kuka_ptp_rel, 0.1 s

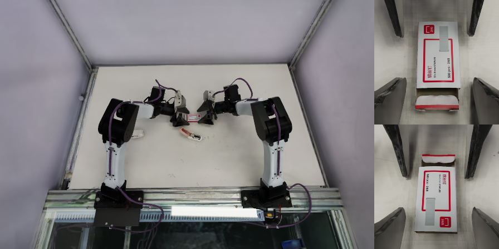R joints 16 125 71 5 -67 -46, 394 -40 29, -1 96 -29, 100 1 -1, 63. L joints -20 126 71 9 63 42, 390 19 18, 0 -94 -34, -100 0 0, 62. Camera -161 10 946, 48 1 -88, 0 -100 -1

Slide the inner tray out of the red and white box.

R: PTP_REL {A1 0.04, A2 -0.09, A3 -0.08, A4 0.08, A5 0.05, A6 0.08}
R: GRIP(63.8)
L: PTP_REL {A1 -0.02, A2 0.01, A3 -0.01, A4 0.05, A5 0.02, A6 -0.03}
L: GRIP(61.7)
